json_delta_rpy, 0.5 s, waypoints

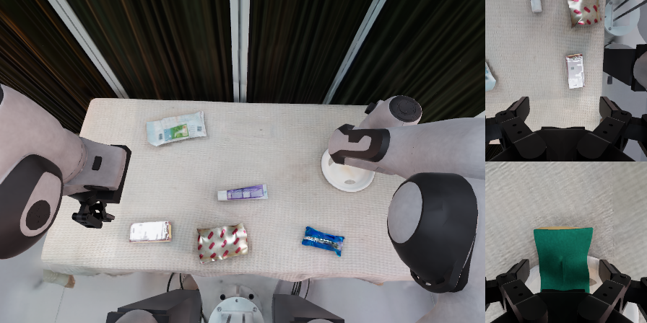R 596 -397 29, 18 -6 -98, -48 -88 -3, 85. L 322 241 315, -2 0 -100, -100 1 2, 85. Camera 194 -34 859, 37 2 -93, 4 -100 0

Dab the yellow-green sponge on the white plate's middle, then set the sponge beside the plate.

{"right": {"position": {"x": -1.1, "y": 0.3, "z": 0.6}, "rotation": {"roll": 0.0, "pitch": 0.1, "yaw": 0.0}, "grip": 0.53}}
